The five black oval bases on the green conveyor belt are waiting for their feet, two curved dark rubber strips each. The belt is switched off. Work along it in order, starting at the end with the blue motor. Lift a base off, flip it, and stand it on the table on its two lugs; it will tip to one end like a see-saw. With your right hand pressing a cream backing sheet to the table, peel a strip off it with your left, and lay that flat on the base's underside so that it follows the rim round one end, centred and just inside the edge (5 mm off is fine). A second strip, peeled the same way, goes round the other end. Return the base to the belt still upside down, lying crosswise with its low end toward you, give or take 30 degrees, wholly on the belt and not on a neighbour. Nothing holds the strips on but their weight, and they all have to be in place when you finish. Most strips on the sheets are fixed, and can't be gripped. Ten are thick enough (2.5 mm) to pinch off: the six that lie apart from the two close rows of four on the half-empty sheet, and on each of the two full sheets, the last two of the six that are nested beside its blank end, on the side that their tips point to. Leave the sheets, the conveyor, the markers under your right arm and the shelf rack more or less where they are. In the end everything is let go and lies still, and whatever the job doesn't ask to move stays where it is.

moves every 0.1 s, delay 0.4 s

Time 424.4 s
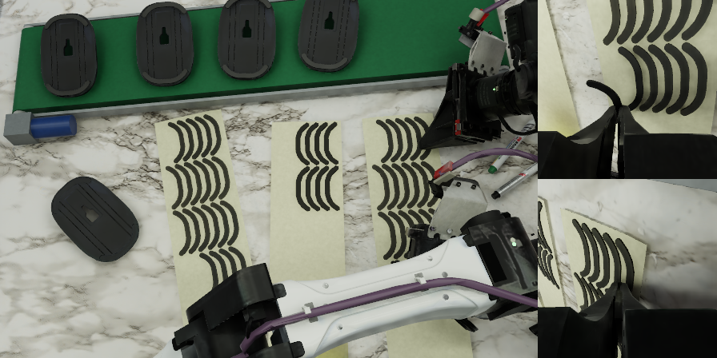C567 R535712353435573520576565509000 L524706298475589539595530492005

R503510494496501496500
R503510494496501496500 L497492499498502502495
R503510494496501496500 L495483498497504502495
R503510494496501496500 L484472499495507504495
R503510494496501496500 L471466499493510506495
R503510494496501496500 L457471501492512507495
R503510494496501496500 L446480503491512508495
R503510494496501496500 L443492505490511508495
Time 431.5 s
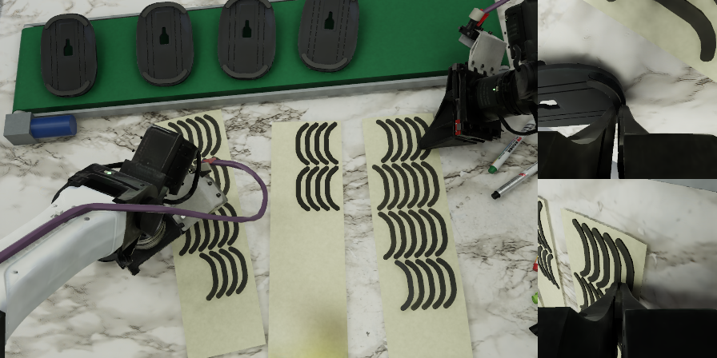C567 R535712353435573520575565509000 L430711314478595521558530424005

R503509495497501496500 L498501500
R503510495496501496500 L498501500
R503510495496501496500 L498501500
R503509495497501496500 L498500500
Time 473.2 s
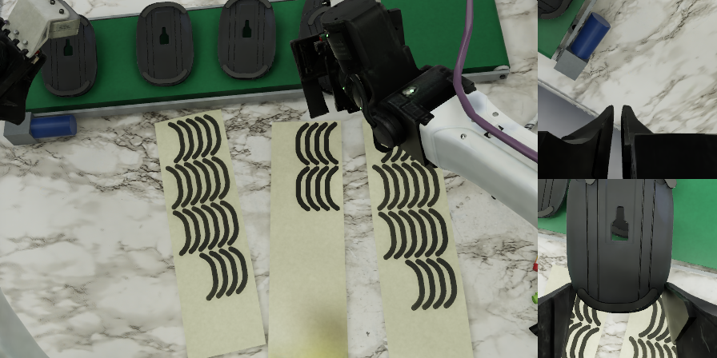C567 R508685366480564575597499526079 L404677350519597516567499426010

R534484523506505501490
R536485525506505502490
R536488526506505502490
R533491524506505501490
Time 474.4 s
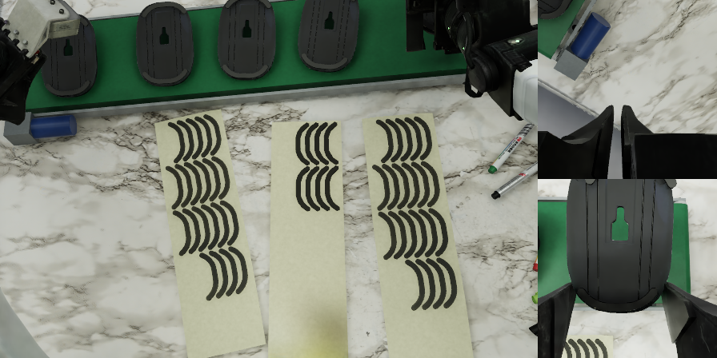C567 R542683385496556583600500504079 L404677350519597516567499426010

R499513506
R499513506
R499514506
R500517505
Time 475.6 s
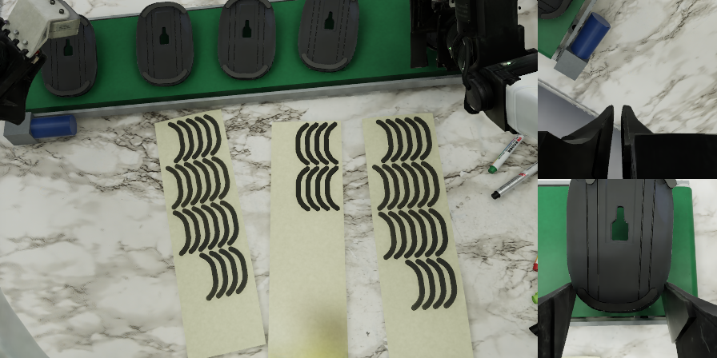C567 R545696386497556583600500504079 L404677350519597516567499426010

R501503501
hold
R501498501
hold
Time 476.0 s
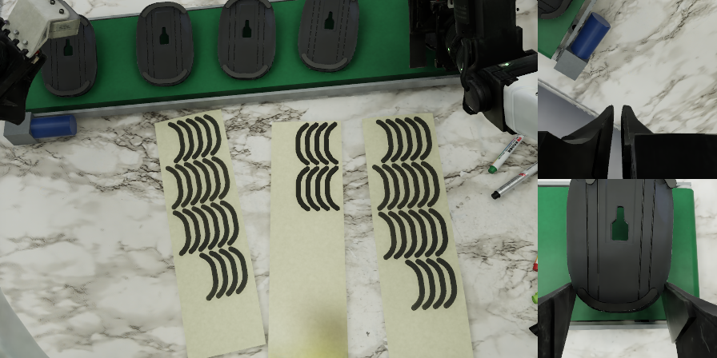C567 R544697387497556583600499504079 L404677350519597516567499426010

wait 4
R500501500
R500504500
R500506500
R500509500
R500511499
R500512499
R500511499
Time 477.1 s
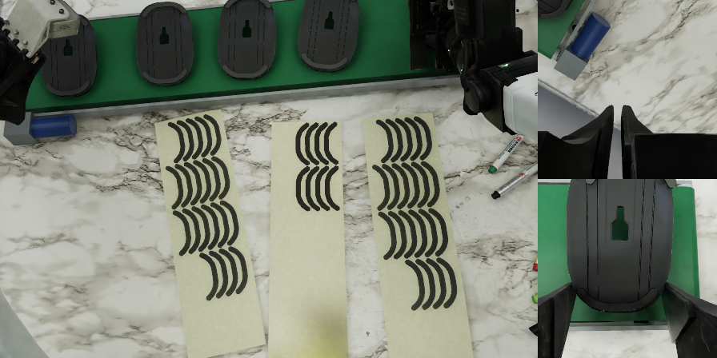C567 R545697387497556583600499505079 L404677350519597516567499426010

R500510499
R500509499
R501509499
R500508499
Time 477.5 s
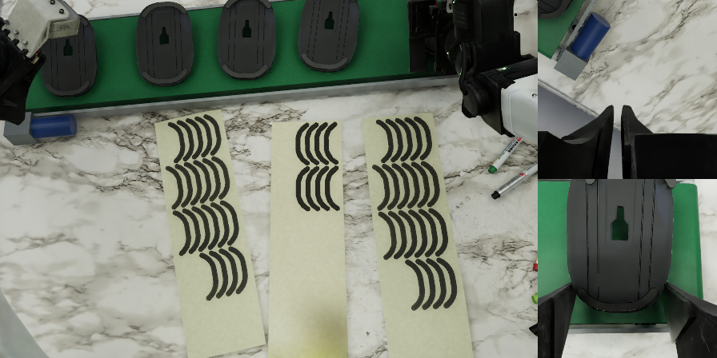C567 R545700387497556583600499505079 L404677350519597516567499426010

R500508499
R500508499
R500507499
R500506499
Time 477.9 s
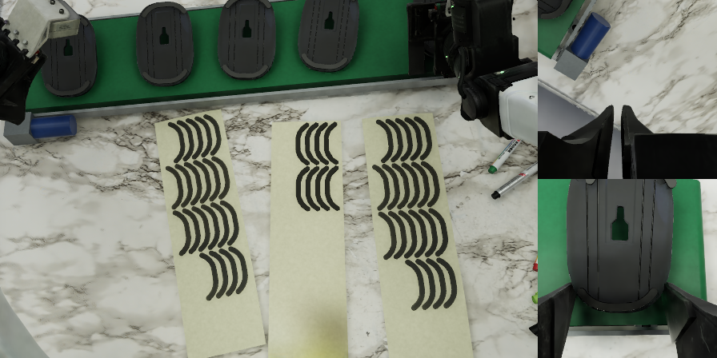C567 R545701387497555583600499505079 L404677350519597516567499426010

R500505499
R500504498
R500504498
R500504498
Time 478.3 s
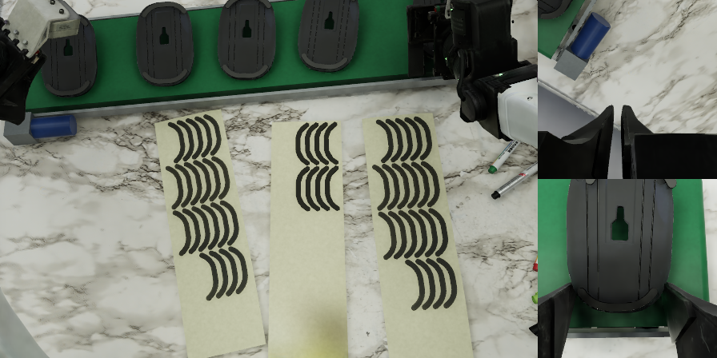C567 R545702387497555583600499504079 L404677350519597516567499426010

R500504498
R501504498
R500504498
R500504498
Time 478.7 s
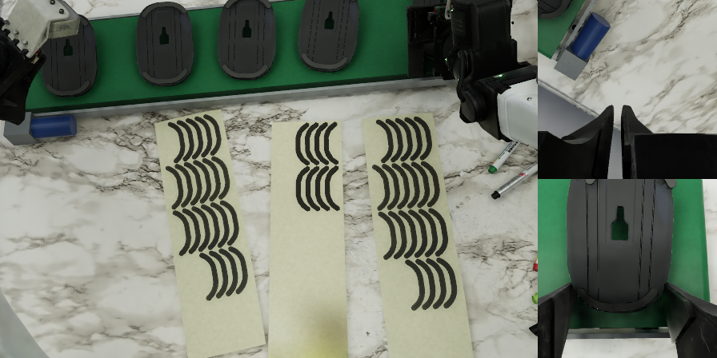C567 R545703387497555584600499504079 L404677350519597516567499426010

R500504498
R501504498
R501503498
R501503498
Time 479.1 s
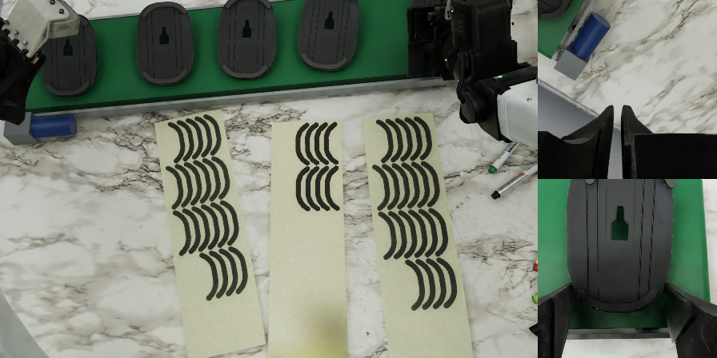C567 R545703387497555584600499504079 L404677350519597516567499426010

R501503498
R501501498498500500514 L500500499500500500540
R501499498498500500509 L500500499500500500540
R500499498498500500508 L500500499500500500540
R499499498 L500500500500500500539
R499498496 L500500499500500500536
R498497494 L500500500500500500522
R497496492
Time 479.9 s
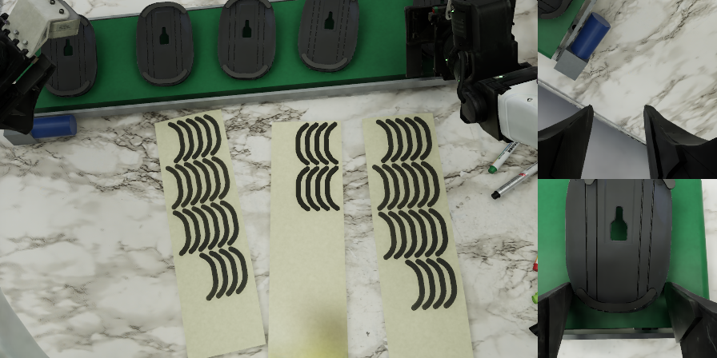C567 R545703387497555584600499504086 L404677350519597516567499426050

R497494489
R497492486
R499490483
R499482482
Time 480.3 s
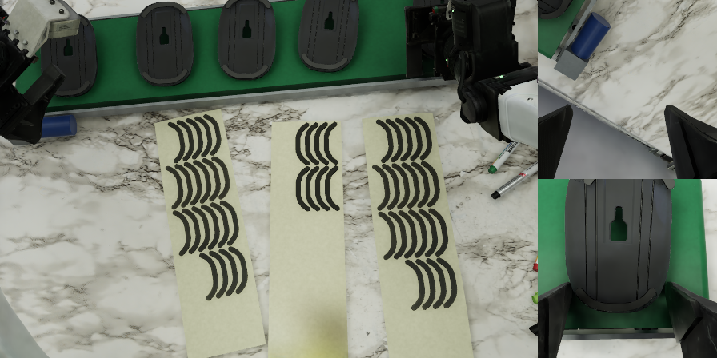C567 R545703387497555584600499504087 L404677350519597516567499426087

R498474484
R497460485
R497447486
R496434483503499500500
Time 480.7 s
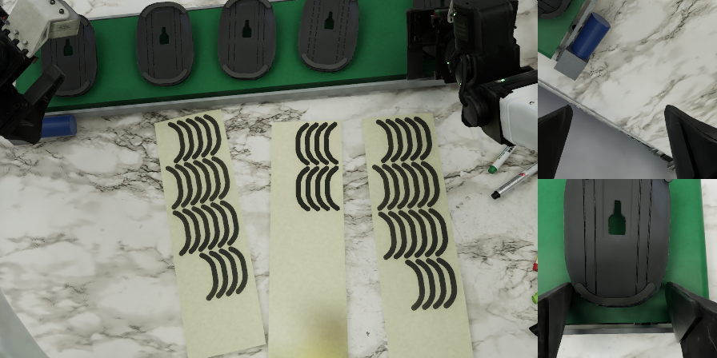C567 R545703386497555584600500504087 L404677350519597516567499426087

R494426481505499501500
R493429482506499501500
R493440473505500501500
R495453464504500501500
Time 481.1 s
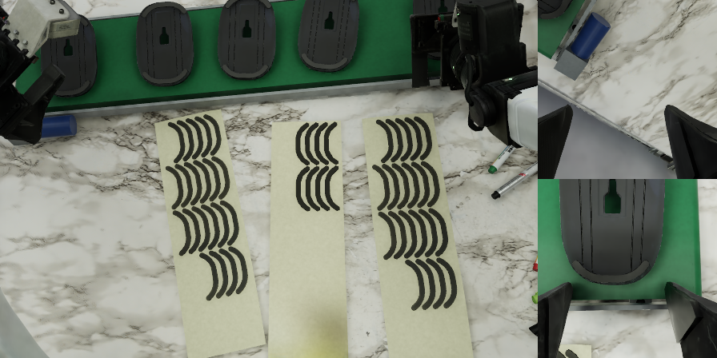C567 R546700381498560580600499504087 L404677350519597516567499426087

R496463456503501500500
R497472451
R497475454503502501500
R498478459504502501500
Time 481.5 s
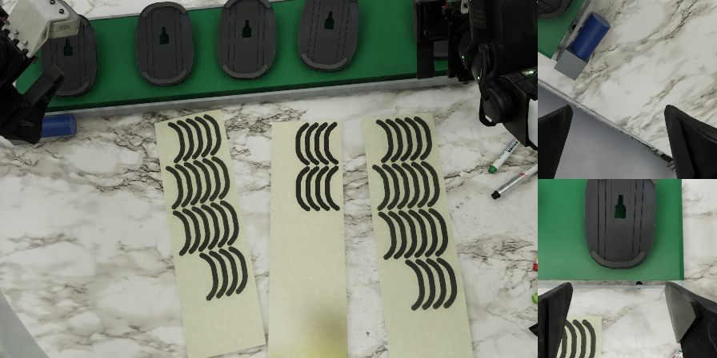C567 R545686375496558582600499505087 L404677350519597516567499426087

R499480465504502501500
R499481472504502501500
R499482477504502502500
R499483481504502502500
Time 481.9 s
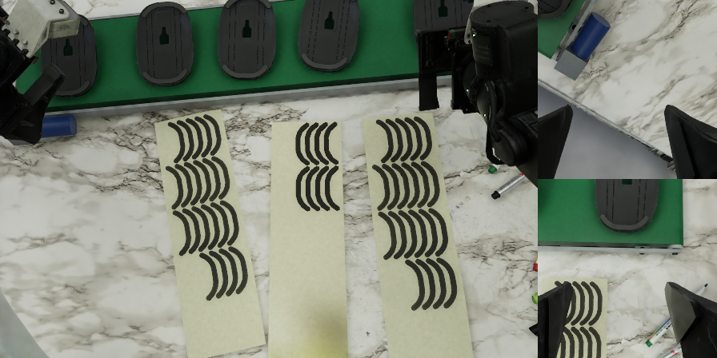C567 R544682361496558581600498506087 L404677350519597516567499426087

R499483485503502501500
R499483487503502501500
R499483488503502501500
R499484487504502501500
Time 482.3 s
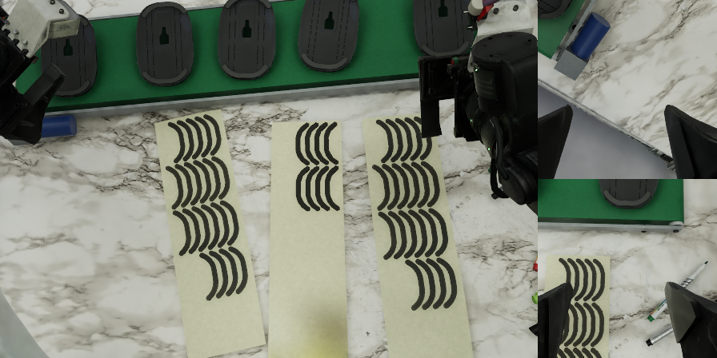C567 R544681353496558581600498506087 L404677350519597516567499426087

R499484486504502501500
R499484487504501501500
R499484491504501502500
R500484495503502502500
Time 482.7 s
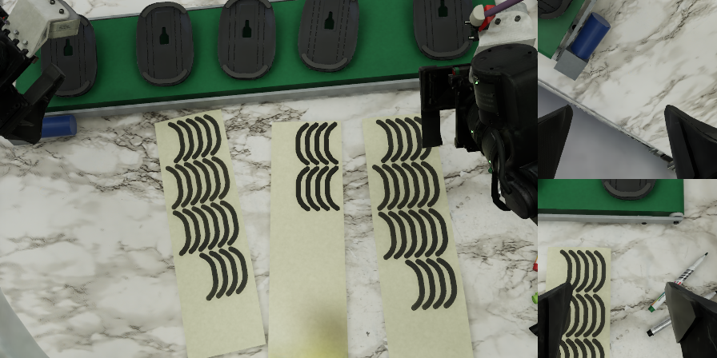C567 R544681350496558581600498506087 L404677350519597516567499426087

R499485497503502502500
R499485497503502501500
R499484498504501501500
R499484498504501501500
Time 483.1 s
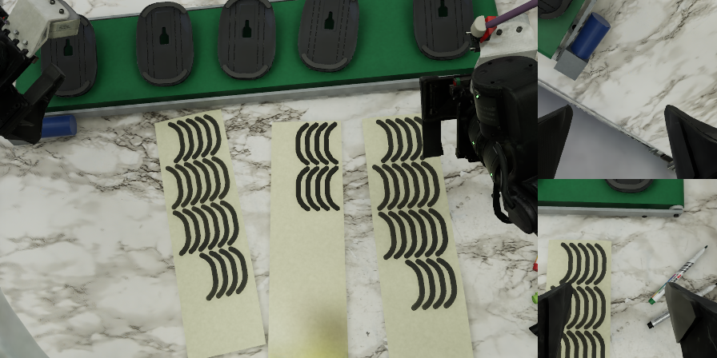C567 R544681347496558581600498506087 L404677350519597516567499426087

R498485498504501501500
R499488499503501501500
R500494500
hold
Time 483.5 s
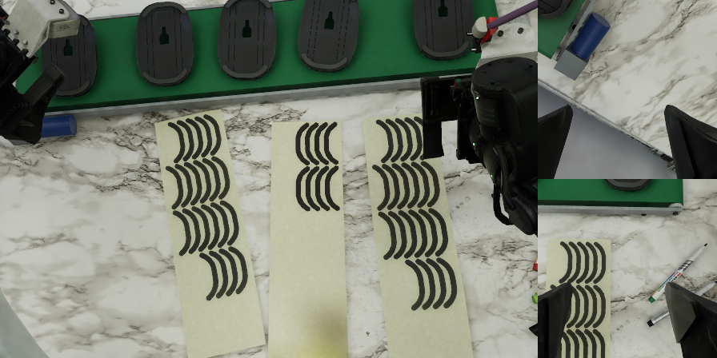C567 R544680346497558581600498505087 L404677350519597516567499426087

hold
hold
R499499502
R500499502
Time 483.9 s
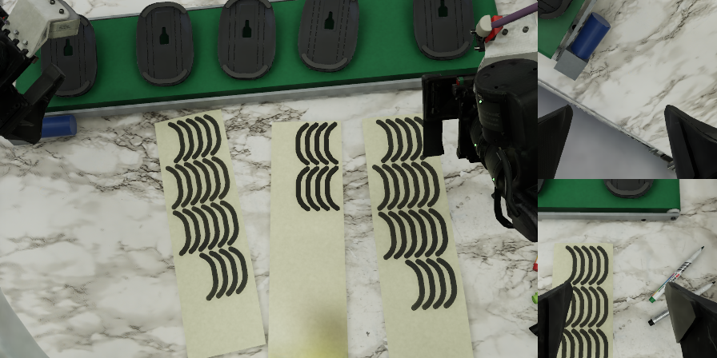C567 R544677346497555583600499505087 L404677350519597516567499426087

R500499502
R500499502
R499499502
R499499502
R499499502
R503500510500500498460
R507501519500499496460
R510503531499499491460
R514507539499498488460
R514508544499496486460
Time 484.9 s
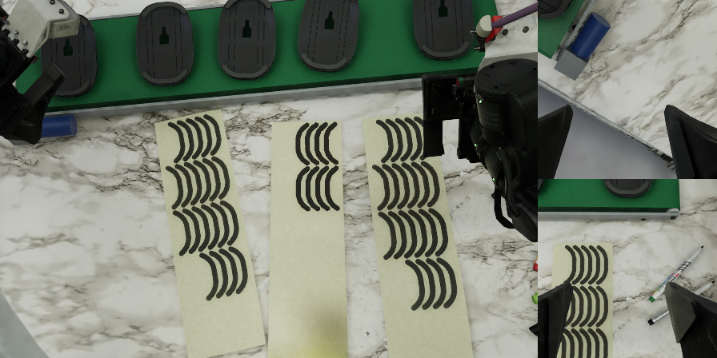C567 R544677346497555583600499504082 L404677350519597516567499426087

R514508545499495485471
R513506542499495485494
R511504543500495485500
R512504542499495485500
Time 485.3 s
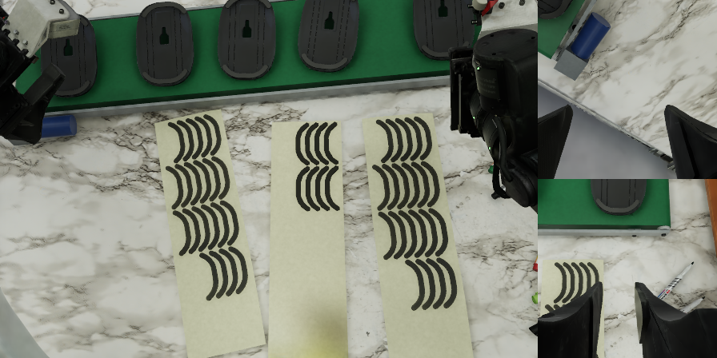C567 R546677355501556583600493503018 L404677350519597516567499426087

R514506543498495484500
R517509544497496483500
R519511543497497483500
R519512541496497482500
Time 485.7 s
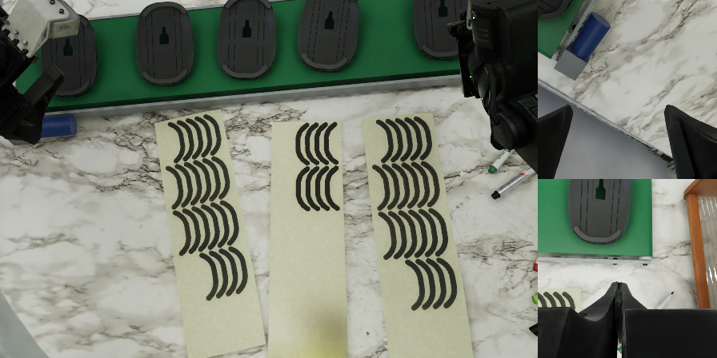C567 R550679368506556583598481506000 L404677350519597516567499426087

R519512540496497482500
R519512541495497482500
R519513541495497482500
R518517540495497482500
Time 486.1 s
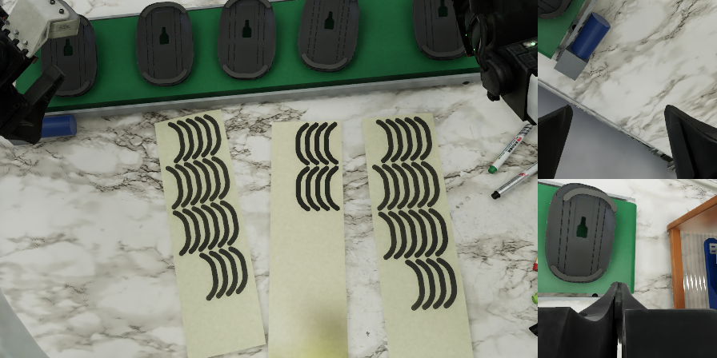C567 R553679383511555583594468509000 L404677350519597516567499426087

R517520537494497483500
R515522532494497484500
R512518519494498488500
R507521509495498490500
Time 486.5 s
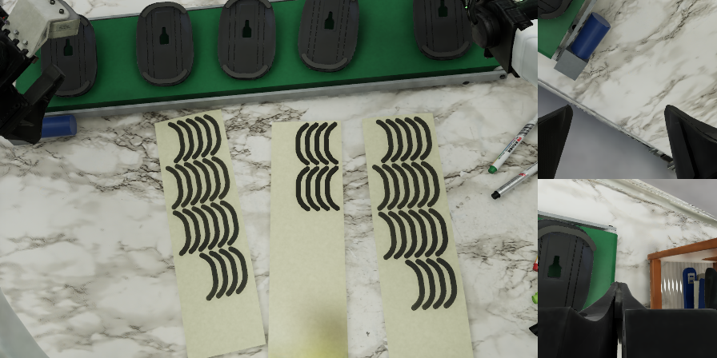C567 R557681398516554583589456511000 L404677350519597516567499426087

R502522503495498492500
R499521505497498494500
R496522506498498495500
R497519504498499496500
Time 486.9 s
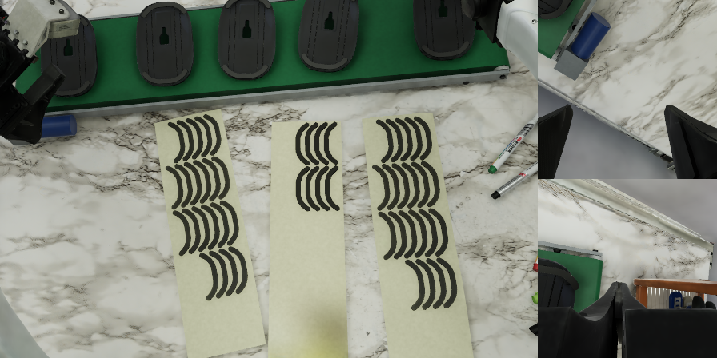C567 R559685408521554582583446514000 L404677350519597516567499426087

R497514504499499497500
R495510504
R493509503
R492511502
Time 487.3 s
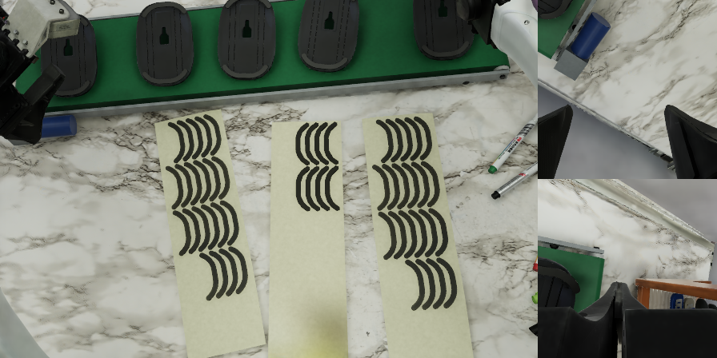C567 R560690409522556580580443517000 L404677350519597516567499426087

R491513502501498498500
R492513502501498498500
R493513501
R495515500
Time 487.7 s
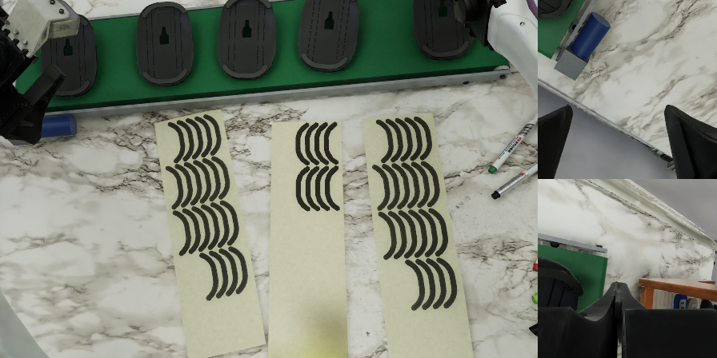C567 R560692409523556579580442517000 L404677350519597516567499426087

R496516499
R496516498498498498500
R496517498498498498500
R496516498498498498500
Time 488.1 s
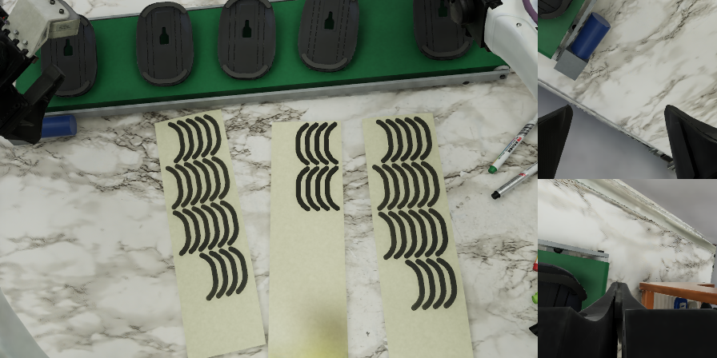C567 R559692410523554581580442516000 L404677350519597516567499426087

R497513498
R498506499
hold
R501494502
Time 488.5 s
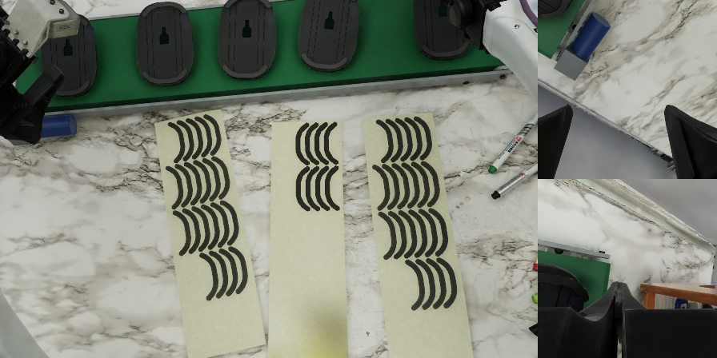C567 R559693410523554581579441517000 L404677350519597516567499426087

R501495501
R501495501
R501496501
R501496501
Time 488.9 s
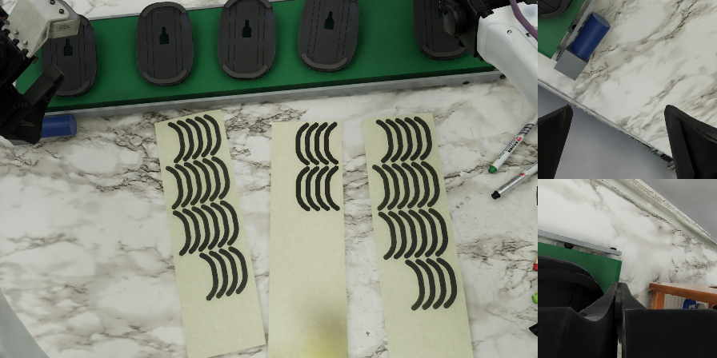C567 R558697409522555580578441519000 L404677350519597516567499426087

R501496501
R501496501
R501496500
R501496500
R500496500
R499496500
R497496500
R496496500
R495496500
R494496500500499501500
R494496500
R493497499
R494497499
R494497499
R494497499
R493497499
R494497499
R495497499
R498498500
R500500500
hold
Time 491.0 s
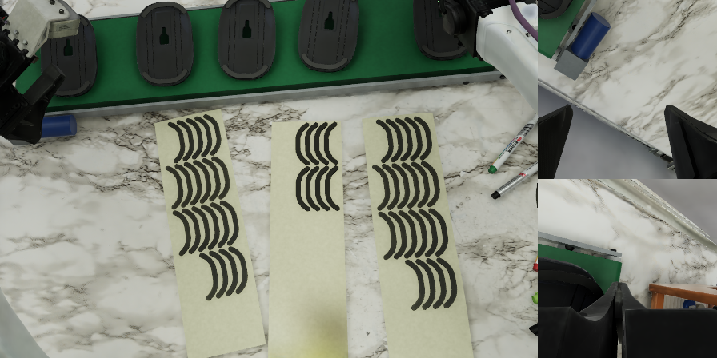C567 R557696410522555581578441519000 L404677350519597516567499426087

hold
hold
hold
R500500500
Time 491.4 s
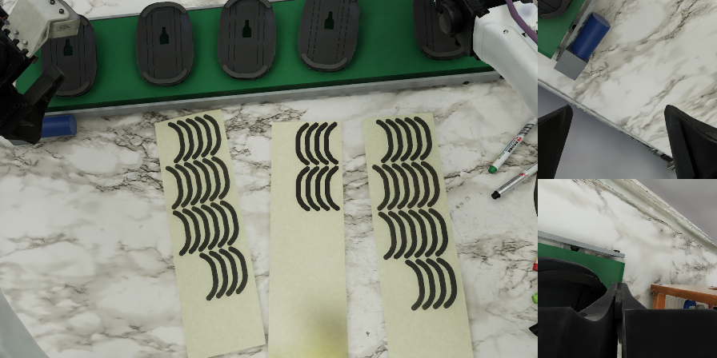C567 R556696409521555581578441520000 L404677350519597516567499426087

R500500500
R498500499
R497500499
R497500499500499499500
R496500499
R495500499
R495500499
R495500499
R496500499
R497500499
R498500500
hold
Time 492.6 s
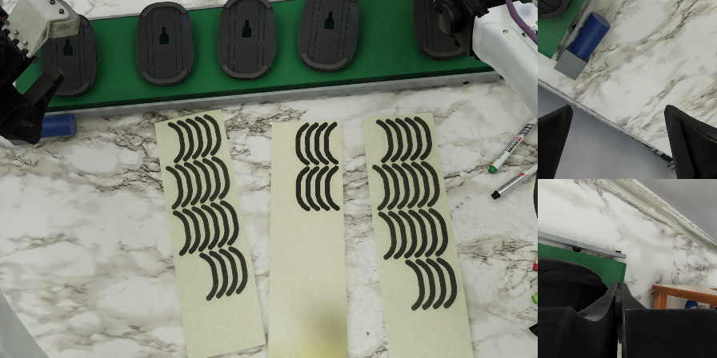C567 R555696409521555581579441520000 L404677350519597516567499426087

hold
hold
hold
R500500500
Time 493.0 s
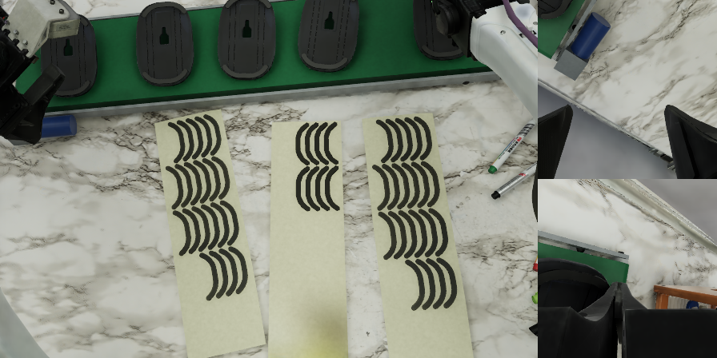C567 R554696409520555581578441520000 L404677350519597516567499426087

R499500500
R498500500
R497500499
R498501499500499500500
R498502499
R500502499
R500502499
R500502499
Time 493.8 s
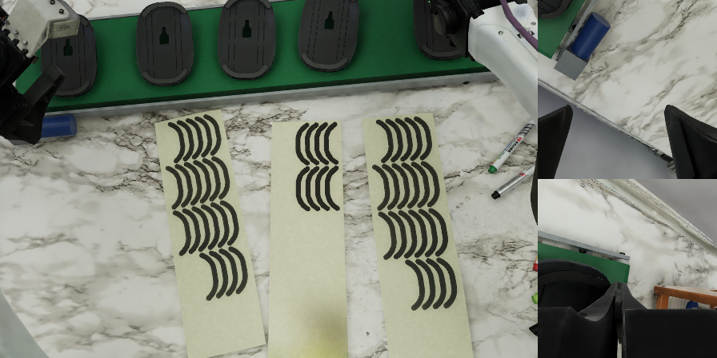C567 R553695409520555581578441521000 L404677350519597516567499426087

R500502499
R500502499
R500502499
R500502499
R500502499
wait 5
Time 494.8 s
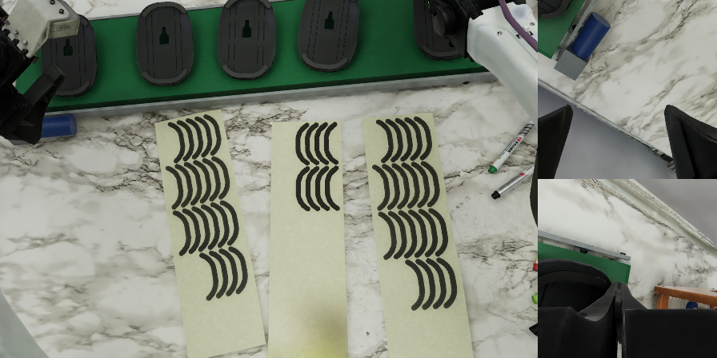C567 R553696409520555581578441521000 L404677350519597516567499426087

hold
hold
hold
R503499500
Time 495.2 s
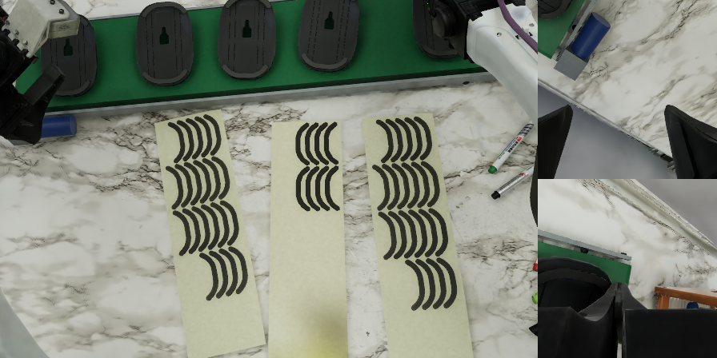C567 R553696409520555581577440521000 L404677350519597516567499426087

R505499500
R507499501
R508499501500501500500
R505498500501502499500
R504498500501503497500
R505498501503504493500
R506496502505505489500
R507497502506507486500
R504496503507507484500
R501496504507506484500
